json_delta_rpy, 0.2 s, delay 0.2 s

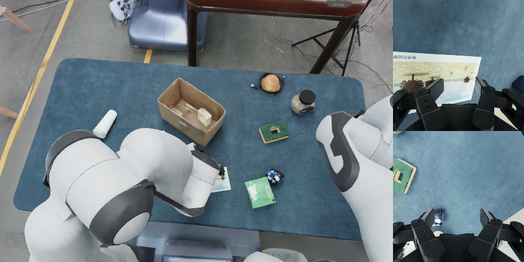R 396 -434 240, 0 1 -100, -64 -77 -1, 70. L 342 -68 27, 9 -50 -86, 39 -78 49, 50. Camera 66 -10 1087, 40 3 -92, 10 -100 1

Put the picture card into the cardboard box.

{"right": {"grip": 0.83}, "left": {"position": {"x": -9.1, "y": 22.8, "z": -0.6}, "rotation": {"roll": 0.1, "pitch": 0.1, "yaw": 0.0}}}
